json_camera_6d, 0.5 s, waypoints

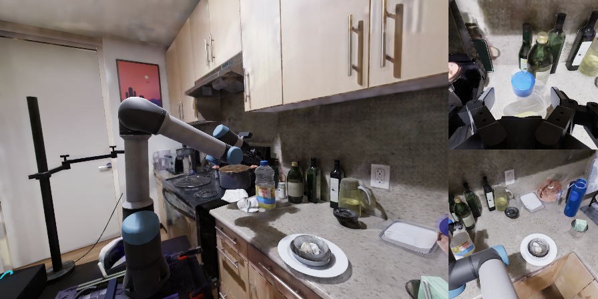R 190 48 1029, 74 48 47, 51 6 -86, 74. Camera 468, -6 -99 -10
{"arm": {"position": [0.190, 0.048, 1.029], "rotation": [0.440, -0.876, 0.199, 0.507, 0.059, -0.860], "gripper": 0.074}}

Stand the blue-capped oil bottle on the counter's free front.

{"arm": {"position": [0.235, 0.079, 1.057], "rotation": [0.442, -0.874, 0.199, 0.506, 0.060, -0.860], "gripper": 0.074}}
